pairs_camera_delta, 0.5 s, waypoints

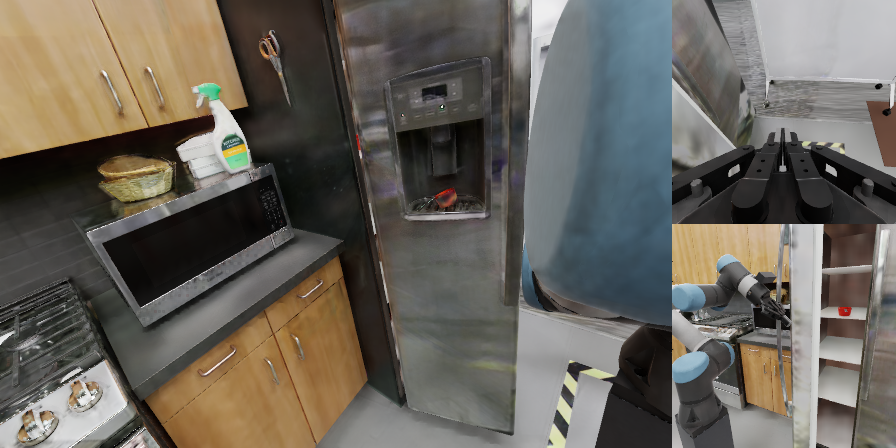R 490 -231 578, 56 27 78, 78 14 -61, 1. Camera 483, -20 -89 -40

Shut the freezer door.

position x=-97 y=+43 z=-33 rotation rx=+2.3 ry=-0.6 rz=-5.9 grip=-1
